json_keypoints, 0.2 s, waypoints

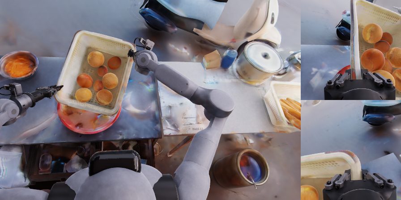R 752 -100 279, 75 11 -66, -16 -93 -34, 24. L 582 289 192, 71 -54 -46, -40 -84 36, 24. Camera -6 0 1096, 47 -18 -86, -10 -98 16
{"right": {"points": [662.6, -113.3, 357.2, 755.8, -79.8, 286.1, 748.6, -120.7, 271.0]}, "left": {"points": [496.7, 353.3, 247.7, 572.8, 270.5, 200.4, 590.4, 307.4, 184.5]}}

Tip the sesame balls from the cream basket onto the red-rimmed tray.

{"right": {"points": [665.0, -83.6, 366.6, 760.7, -57.6, 298.3, 758.5, -76.1, 291.2]}, "left": {"points": [496.3, 378.7, 243.8, 583.5, 310.0, 197.0, 591.2, 327.2, 190.5]}}
